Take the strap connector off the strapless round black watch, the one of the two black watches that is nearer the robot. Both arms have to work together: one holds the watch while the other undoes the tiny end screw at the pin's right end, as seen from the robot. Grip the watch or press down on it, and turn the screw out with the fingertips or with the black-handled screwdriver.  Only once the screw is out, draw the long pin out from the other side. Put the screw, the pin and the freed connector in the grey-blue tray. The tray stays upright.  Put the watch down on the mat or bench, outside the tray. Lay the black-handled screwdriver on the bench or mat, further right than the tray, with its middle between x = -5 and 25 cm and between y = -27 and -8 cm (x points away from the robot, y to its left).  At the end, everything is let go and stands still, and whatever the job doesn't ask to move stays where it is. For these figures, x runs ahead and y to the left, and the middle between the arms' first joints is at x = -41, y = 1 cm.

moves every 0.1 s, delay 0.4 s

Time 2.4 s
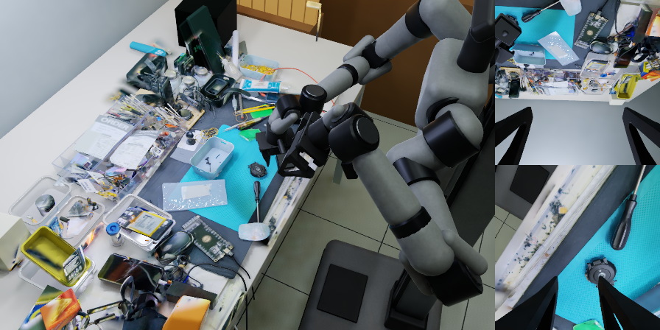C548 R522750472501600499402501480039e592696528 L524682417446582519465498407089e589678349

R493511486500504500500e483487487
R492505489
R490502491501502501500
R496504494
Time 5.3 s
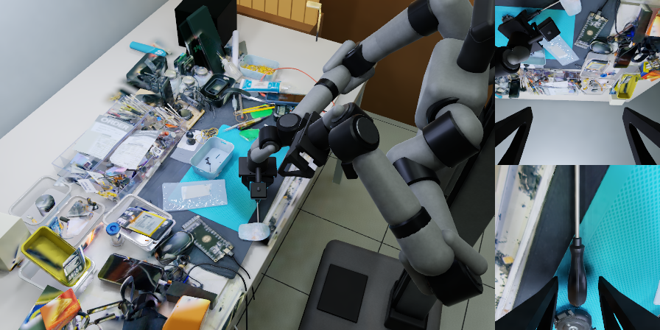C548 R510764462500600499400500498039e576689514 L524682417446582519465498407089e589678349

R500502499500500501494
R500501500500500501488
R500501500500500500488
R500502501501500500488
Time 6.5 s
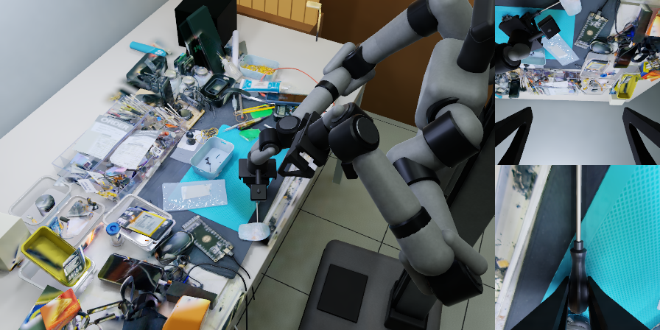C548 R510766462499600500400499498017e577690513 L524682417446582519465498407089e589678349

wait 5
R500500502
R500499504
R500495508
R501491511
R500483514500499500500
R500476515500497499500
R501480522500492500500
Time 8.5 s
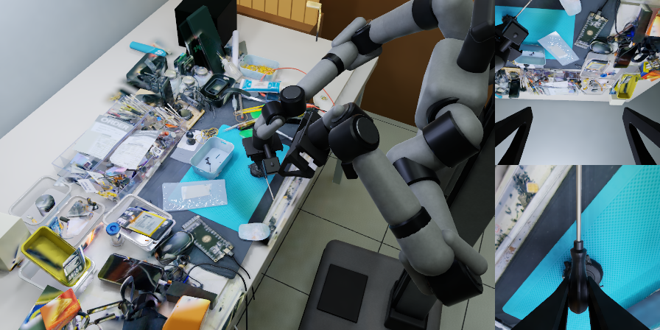C548 R514759479501600499405501470017e584681530 L524682417446582519465498407089e589678349

R505495539500482500500
R505496540501483500500
R503495536501486501500
R502496525501490501500
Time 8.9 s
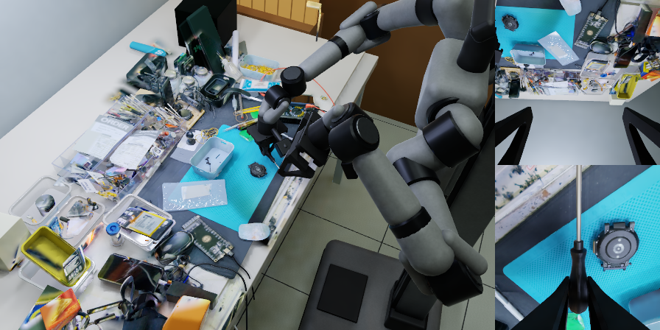C548 R518758492500600499416499445017e590675538 L524682417446582519465498407089e589678349

R501497521501492501500
R501498518500493501500
R500498518500494501500
R499497517501495501500
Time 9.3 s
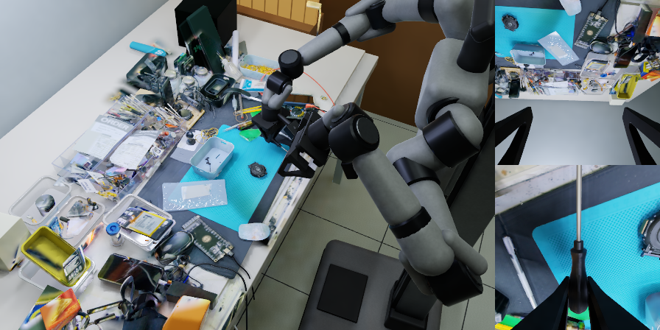C548 R520758505501600499431500428017e594671542 L524682417446582519465498407089e589678349

R499497513501496501500
R498497509
R499498508
R499498507500499501500
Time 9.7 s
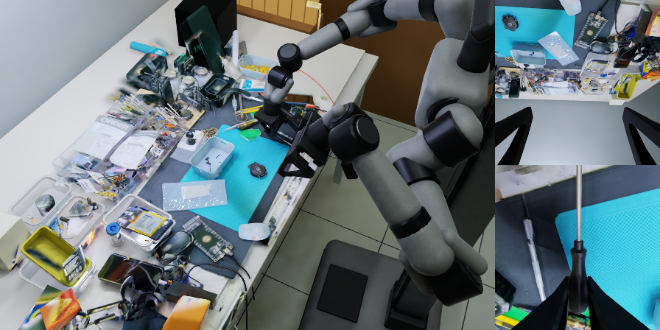C548 R522758511501600499439500421017e595669543 L524682417446582519465498407089e589678349

R499498508
R499499508500499501500
R499499508
R499499508500499501500
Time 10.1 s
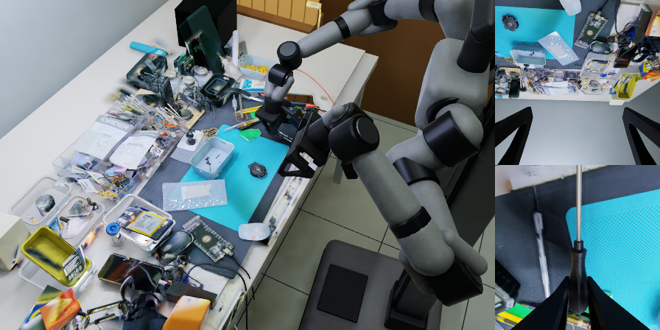C548 R522758513501600499441500419017e595669543 L524682417446582519465498407089e589678349

R499498506
R499498504
R498498503
R498498502
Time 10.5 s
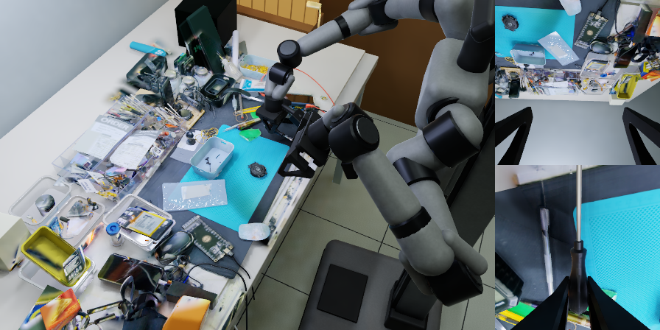C548 R522759515500600499443499418017e596669543 L524682417446582519465498407089e589678349

R498497502
R499498502
hold
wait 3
L499500499e500500500
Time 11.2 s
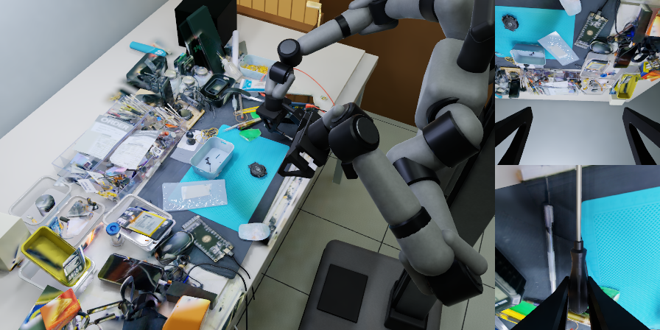C548 R522759516500600499443499418018e596668544 L524682417446582519465498407089e589679349

L496501497501499500500e500501500
L492502494501498500500e500503500
L488503490502496500500e499505500
L484501486503495500500e499506501
L480503483504494500500e499508501
L478505481504494500500e499509502
L477508480505494499500e498511502
L475510478505493499500e497512503
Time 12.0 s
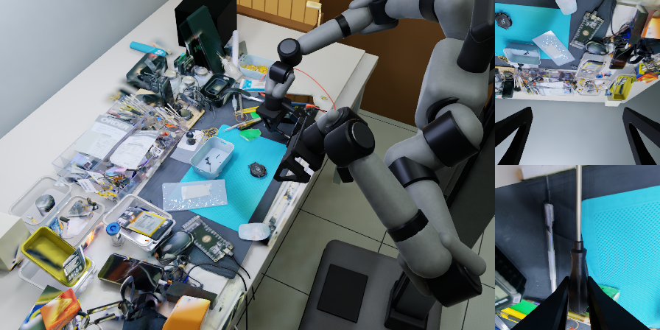C548 R522758517500600499443499418018e596668544 L521684414446582517468499405089e589680349

L475514478505493499500e497514504
L475517479506493498500e496516505
L475522480506493497500e494517506
L476525483506494497500e493518508
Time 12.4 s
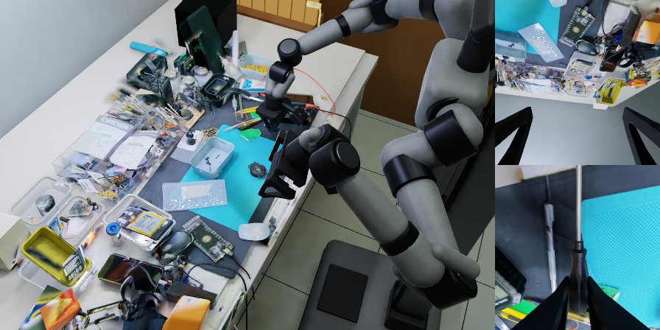C548 R522758517500600499443499418018e596668544 L512687406446582517477505403089e588683350

L478529489506496496500e491518510
L479533494506497495500e489519511
L480536501506498495500e487519513
L482538508505500494500e485519515
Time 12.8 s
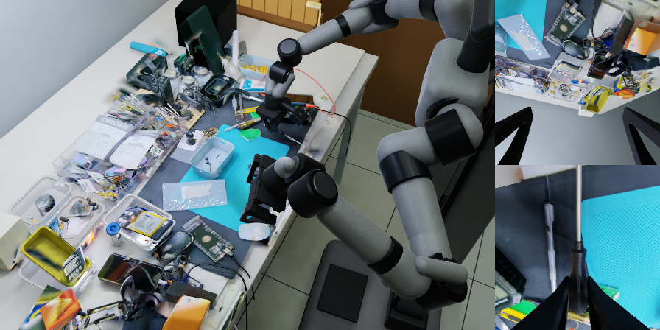C548 R522758517500600499443499418018e596668544 L503695399448583517486511402089e587689351

L485540517505502493500e483518517
L487539525504504494500e482517519
L490538534504506494500e481516521
L494537542503508494500e479514523
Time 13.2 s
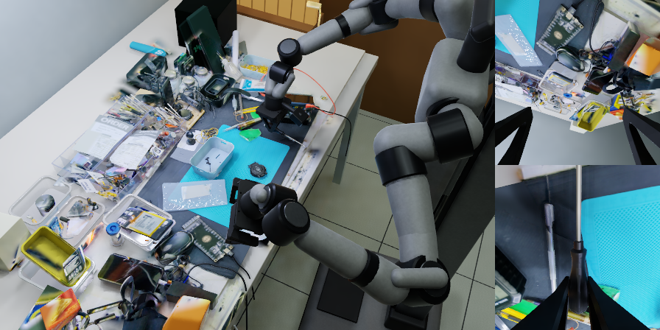C548 R522758517500600499443499418018e596668544 L494712396455587521493520402089e582697356

L497534548502511494500e478512525
L500530553501513495500e477509526
L503526557500514496500e477507527
L507522560499515497500e478505528
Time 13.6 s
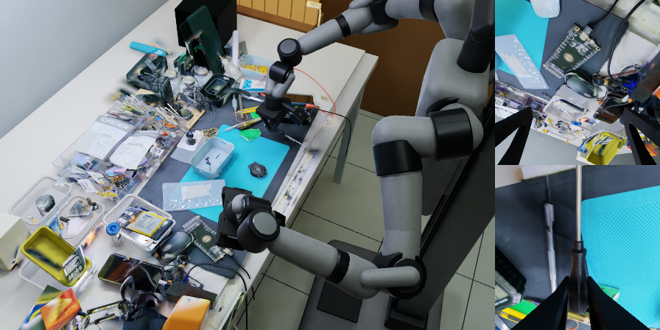C548 R522758517500600499443499418018e596668544 L490731407466590527489524404089e574704364

L511519560498517498500e479503528
L514514558497518499500e480501528
L516511556496518500500e481499528
L517508553495518502500e482497527
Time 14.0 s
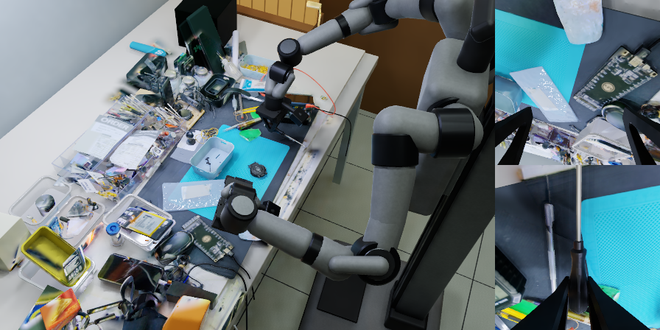C548 R522758517500600499443499418018e596668544 L491745429479593531474525407089e566707374

L518507549495518503500e484496526
L518505544495517503500e485495524
L518503538495516503500e486494523
L517501533495515504500e488494521
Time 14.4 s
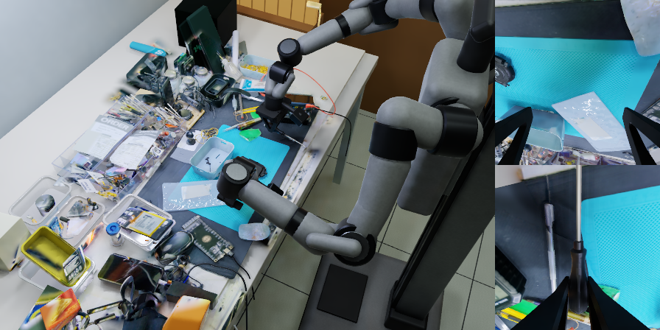C548 R522758517500600499443499418018e596668544 L498752452489595529451520415089e558708385

L515501528495514504500e490494519
L513501523496513504500e491494517
L511501518496511504500e493494513
L509500514497508503500e494495511
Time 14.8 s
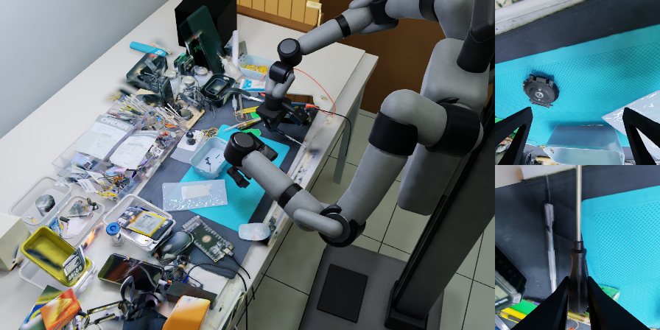C548 R522758517500600499443499418018e596668544 L506755468491597523432511427089e552706394

L506500509497506502500e496496509
L503500504498504501500e497497506
L501501502e498498503
hold
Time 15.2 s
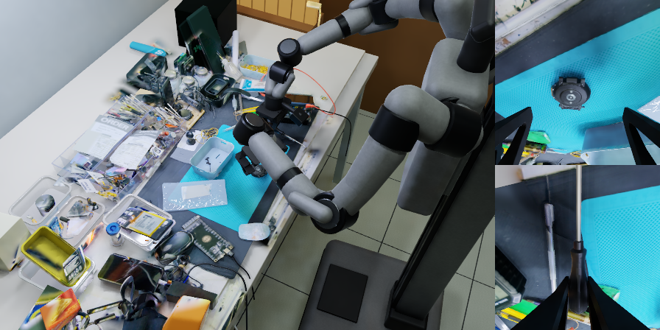C548 R522758517500600499443499418018e596668544 L511756477489597519422503438089e550704400

hold
hold
hold
hold
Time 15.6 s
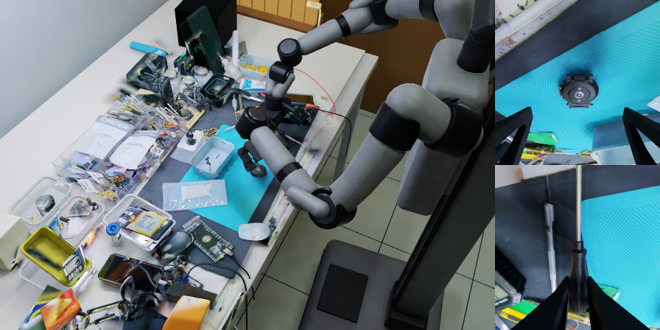C548 R522758517500600499443499418018e596668544 L512756479488598518418500442089e548703402

hold
hold
R500503500500500500490 L499506501500500500475
R500506501 L498512502500500500475
R501509501 L499516503500499499487
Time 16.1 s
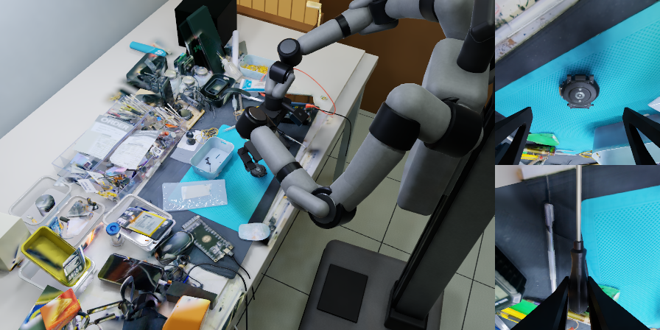C548 R522758517500600499443499418018e596668544 L513756479488598518418501443089e548703402

R501510499 L499517501e502502501
R501511497 L499514501e499497497
R500509496 L499511501
R500505495 L494504498
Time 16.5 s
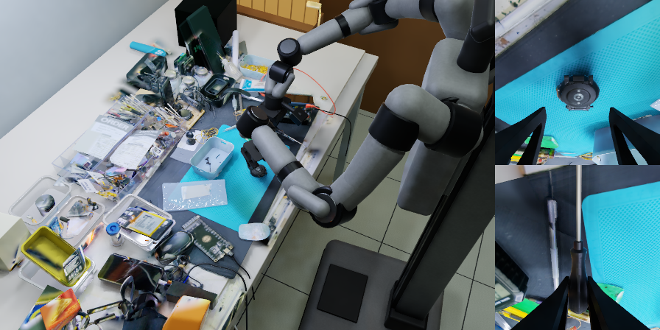C548 R522759518499600500443499418018e596668544 L512759480487598517418499443062e549704404

R499505495 L496504498e492487492
R499506496 L498504500e490483491
R500507495 L496503497
R501507495 L495502498
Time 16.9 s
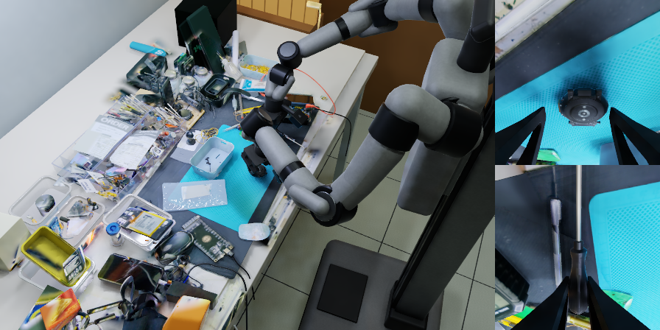C548 R523762519500600500442500418018e596670543 L512764481489598517417501444063e549704405

R500506495 L498503500e493487494
R500507496 L499503499e491483494
R499506496 L496499497
R500505495499499500514 L496499498501499501460
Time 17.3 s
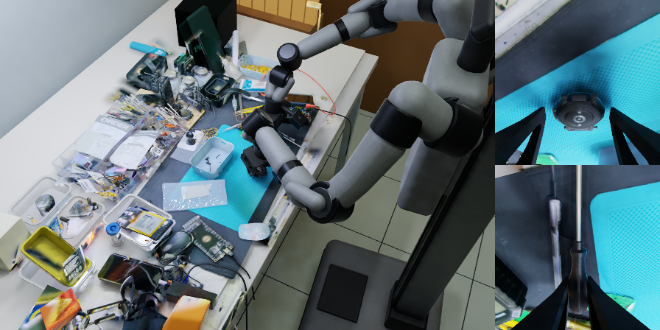C548 R523764519499600500442500418018e595671543 L512765481489598517417500444063e547700403

R500502494499499500513 L499500499501499500460
R499501495499499500511 L499500499501499500460
R500501495 L498500499500499500460
R499501495 L498500499500500500460
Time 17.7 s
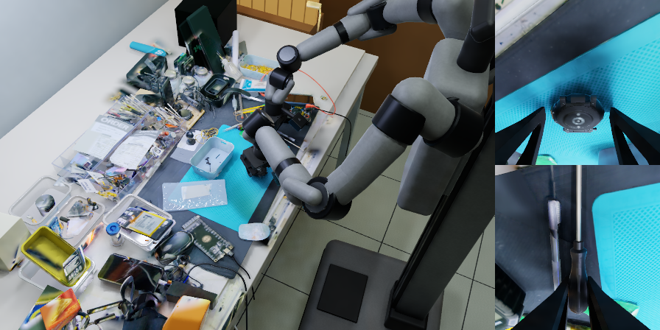C548 R523766520499600500442500418018e595672542 L512766481488598517417500444056e545696402

R500501496
R500501497
hold
hold
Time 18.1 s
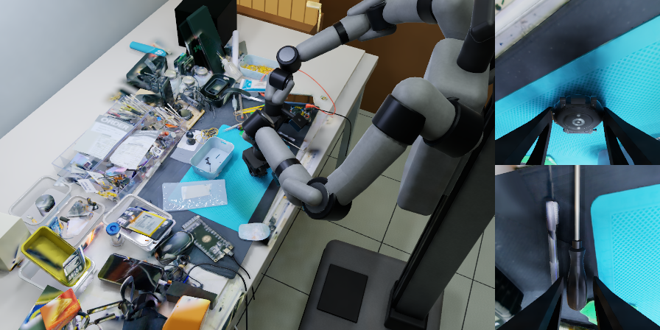C548 R523766519499600500443499418029e595672542 L512766480489598517418500443049e545696402

hold
R500492500 L500492500
R500484500 L500484500
R500473496498500501500 L495470495
R499465498497501503500 L491458490500503501490e485463487
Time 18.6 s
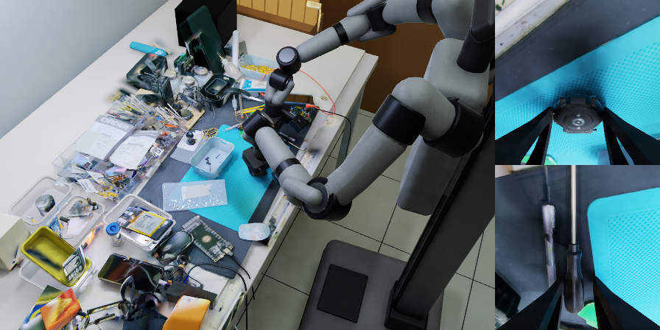C548 R523766518500600499443499418029e595672542 L512766480489598518418501443049e545696401

R500473496494501505491 L487459483499504502490e485457484
R501483494492501506491 L485464480499504502490
R502490491490501505494 L488470481499504500490
R502491488489500505500 L491472479499505499490
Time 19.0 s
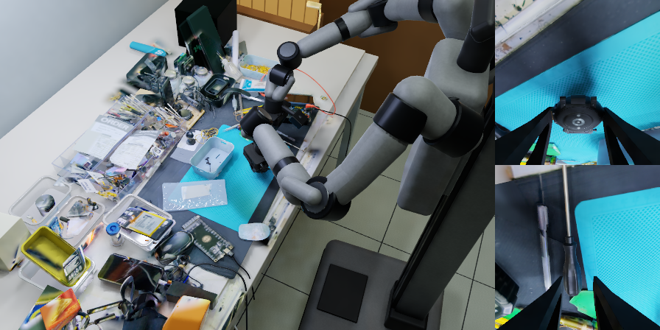C548 R522759515497600495444495417029e596670544 L512759479491598518417503444049e543692399

R500491487489500506500 L490470479499506499490e496468487
R501491487489500507500 L488471479499505500490e497465487
R501492486489500507500 L486470478499505501490
R501492486489500507500 L485470478500504501490
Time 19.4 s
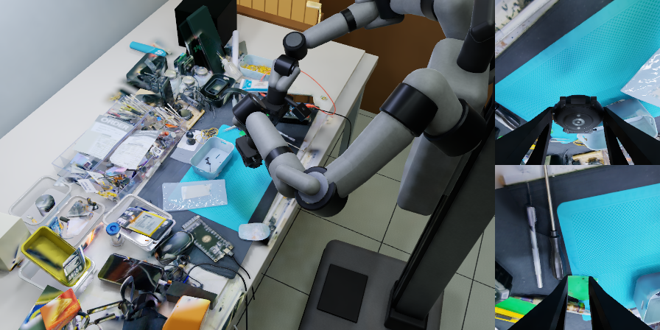C548 R521752512489598484445481419020e600666546 L507746472491598518414501448049e539679394

R501493489490500506500e512508505 L492476481499504500490e501476490
R500491487488500508500e513509505 L494482484498503500490e501472493
R501490483486500509500 L493483488499503500490
R503490480484500509500 L492489493
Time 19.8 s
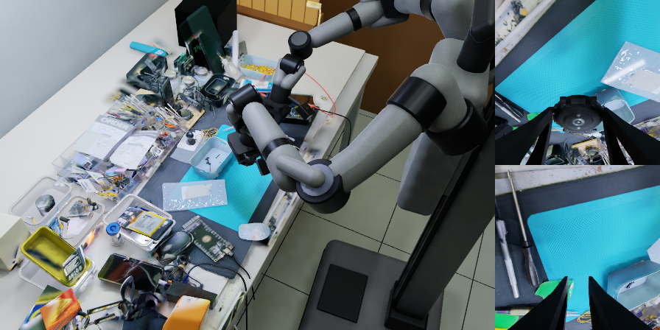C548 R521748505480593468448462423020e604666548 L503734464493598518411502455049e539669389

R501489480484500510500 L497497497e501483500
R499488482485500510500 Le501482502
R500489481484500510500 L499497500
R499488480484500510500 L496495501
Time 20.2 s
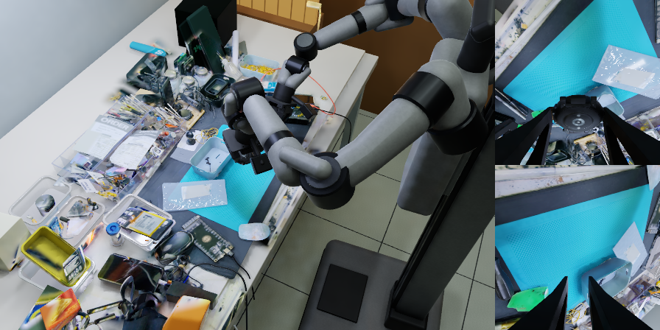C548 R520744499470583454454445431020e608669550 L501727458495598517409502459049e539662386

R500489480484500510500
R500488479484500510500 Le501489502
R499488479484500510500 L502501500e501486503
R499487477484499511500
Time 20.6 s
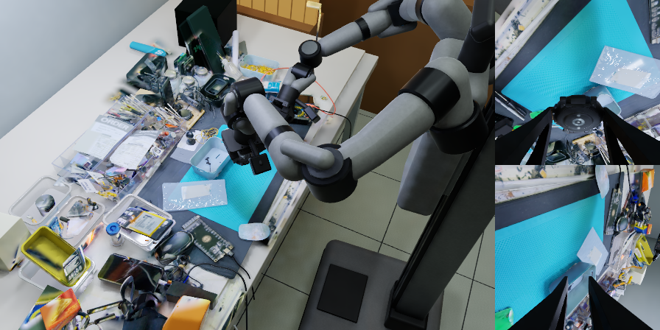C548 R519738489458562434466422448020e611674550 L500726458494598517409501459049e539657386

R498486476484499511500e505532490 L496496502
R498486476483500510500e506537487
R501487474482499510500
R501491475484498508500 Le501489502
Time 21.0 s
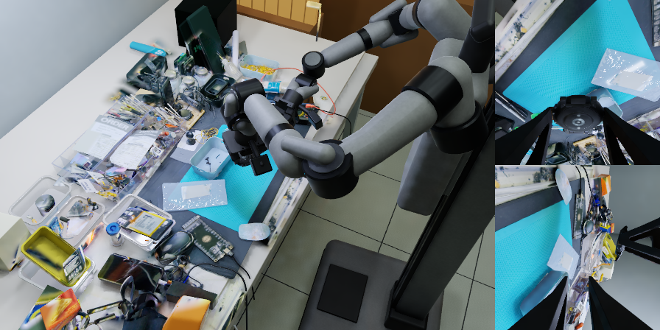C548 R519733481451539422479408467020e613682548 L501727457495599516409502459049e539655386

R496490479487499508500 Le501489502
R488493488492500505500e499533478
R486496491496500503500e499531478 L499498501
R491502492
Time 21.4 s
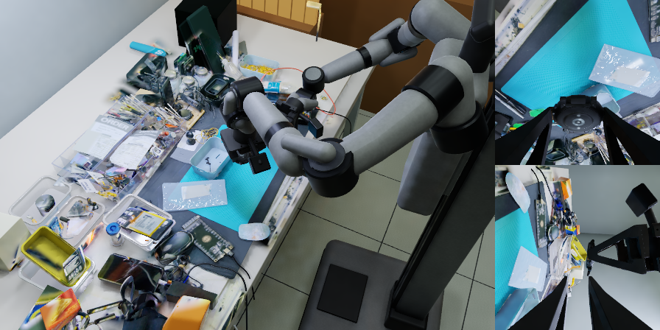C548 R518727472447512416494401490020e614694543 L500726457494598517409502459049e539654387

R495504491
R492504497e498514487
R492502497e499517485 L501502499
R493501497 L501502500
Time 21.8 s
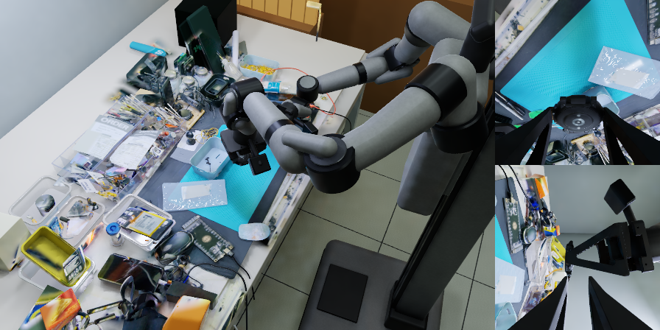C548 R513723469446499416502400500020e613704537 L500727457494599516409501459049e540652387

R498503493 Le501493502
R497503497 Le501493502
R497503498e500511489
R496503498e500513486 L499498501
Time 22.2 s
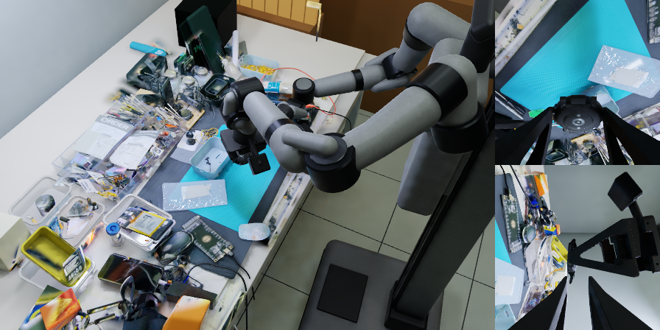C548 R510723467446499416502400501020e612709532 L500726457494598517409501459049e540651387

R495502498
R499502495
R500503499
R500503499
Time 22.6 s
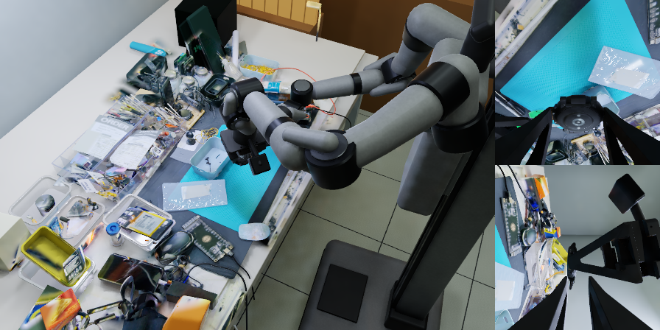C548 R509724467447499415501400500020e611711529 L500727457494598516409502459049e540650388

R501503499
R501502499
hold
hold
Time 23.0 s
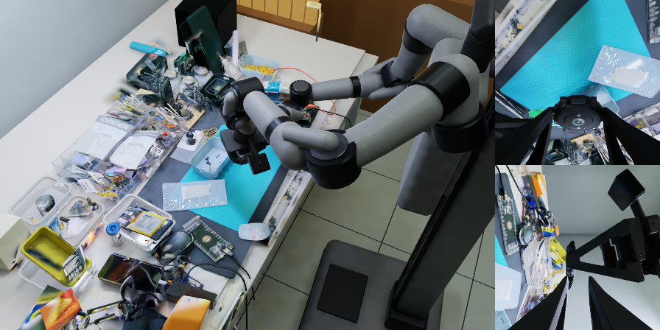C548 R508723466447498415502400501020e611713527 L500726457494598517409501459049e540650388

hold
hold
R499501499499500500489
R497502498499500500489
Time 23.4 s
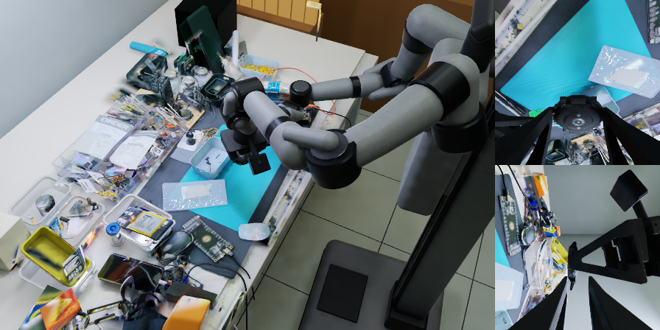C548 R508724466447499415501400500020e611713527 L500726457494598517409501459049e540650388

R496503498500500500495
R497501497e499509489
R496499498e499510487
R494498499
R496499497
R495500499
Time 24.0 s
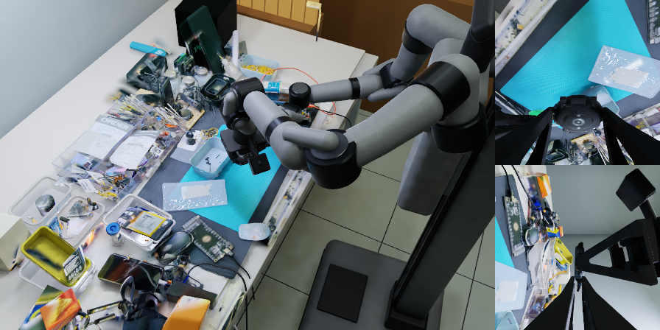C548 R507726465447500415500400500007e610713526 L500726457494598517409501459049e540650388

R494500500
R495498499e497506490
R496497500e498506491
R497497501
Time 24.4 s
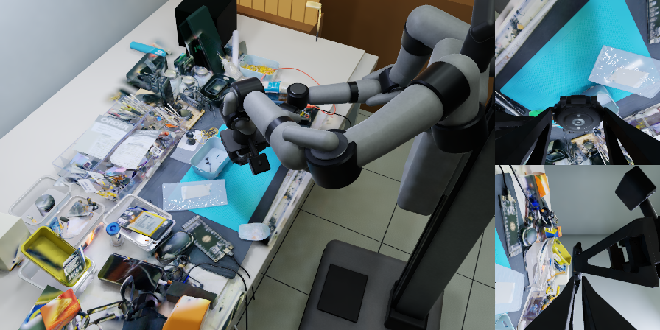C548 R506726464447499415500400501007e609716523 L500726457494598517409501459049e540650388

hold
hold
hold
R498499499
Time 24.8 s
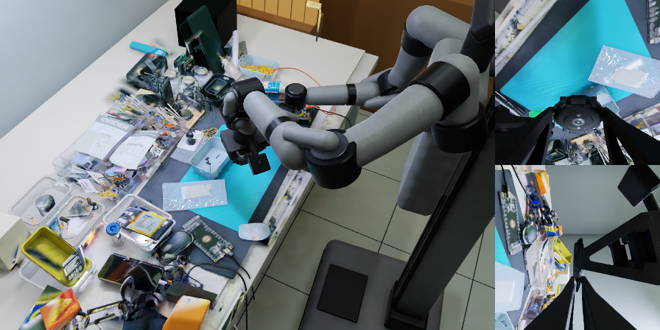C548 R504726465447500415500400500007e608717521 L500726457494598517409501459049e540650388

R496498498
R496497499
R496499500
R495500500e496503493
R496499500e497504492
R495498501
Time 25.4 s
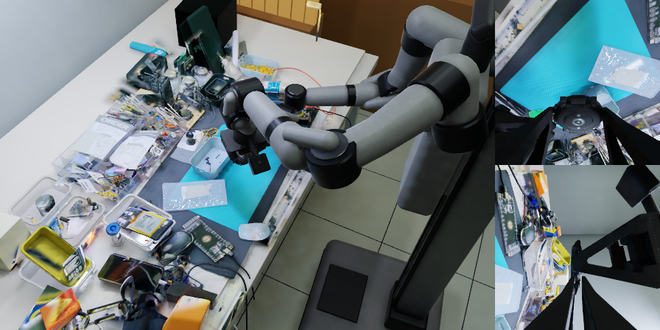C548 R504725464447499415501400501007e608717520 L500726457494598517409501459049e540650388

R497501499
R496501500
R496500500
R500500500
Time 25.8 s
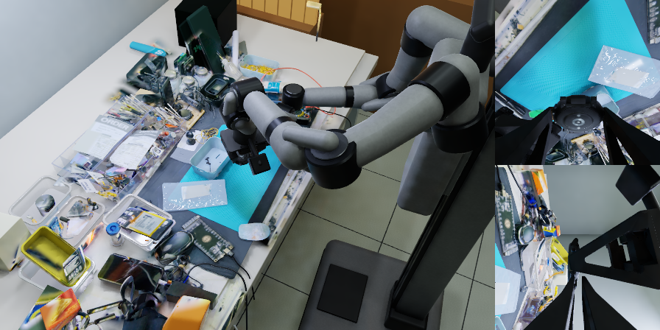C548 R502724463447499415501400501007e606718518 L500726457494598517409501459049e540650388

R500500500
hold
hold
R506500503500500500511
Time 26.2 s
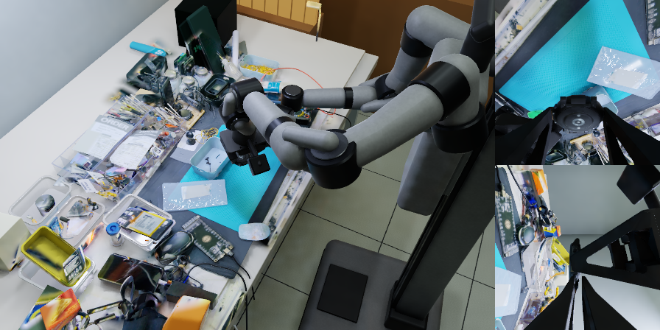C548 R502725463447499415500400501007e606718517 L499727457494598516409501458049e540650388

R512500505500500500511
R510501504500500500507
R509501503
R509499503
R510500504
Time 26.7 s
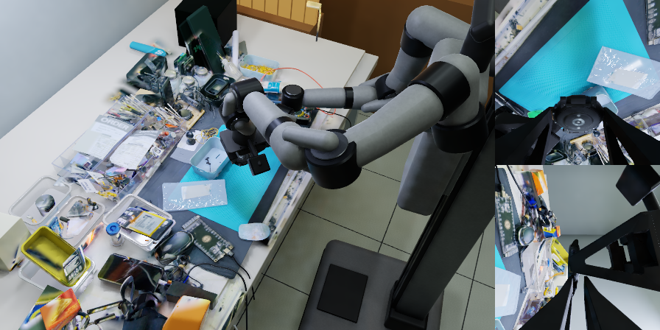C548 R503725463447499415501400501013e607718518 L500727457494598516409502459049e540650388

R507501504
R501501503500501499492
R496500503500501500492e498503495
R494500503499501500495e495502494
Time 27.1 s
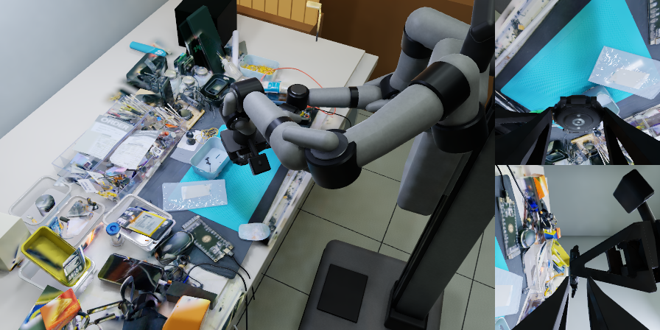C548 R507725463448499415501400500017e610719519 L500727457495598517409502459049e540650388

R494499500
R495501498
R496500498
R497498499
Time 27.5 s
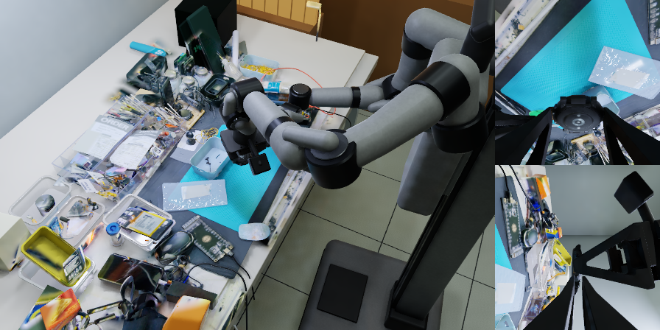C548 R507725465447499415501400500007e611719519 L500727457495598517409502459049e540650388

R499498499
hold
hold
hold
